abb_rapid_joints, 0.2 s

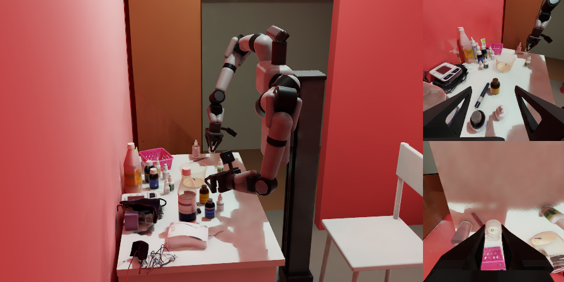R joints -69 73 -108 -116 -83 -23 -27, 236 -235 68, 14 4 -99, -19 98 1, 29. L joints 34 123 -22 -119 55 -68 -23, 265 260 143, 49 -84 -23, -86 -51 0, 84. Camera 425 1803 857, -9 -94 -34, -100 9 0
T_ROB_R: MoveAbsJ [-68.7,72.7,-108.0,-116.1,-82.8,-23.2,-26.9], vmax, fine, tool0;
T_ROB_R: g_MoveTo 29.2;
T_ROB_L: MoveAbsJ [34.3,122.7,-22.0,-119.5,55.5,-68.1,-22.6], vmax, fine, tool0;
T_ROB_L: g_MoveTo 83.6;

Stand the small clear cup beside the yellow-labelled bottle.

T_ROB_R: MoveAbsJ [-74.7,76.8,-107.8,-119.7,-79.7,-28.5,-27.7], vmax, fine, tool0;
T_ROB_R: g_MoveTo 20.9;
T_ROB_L: g_MoveTo 84.5;
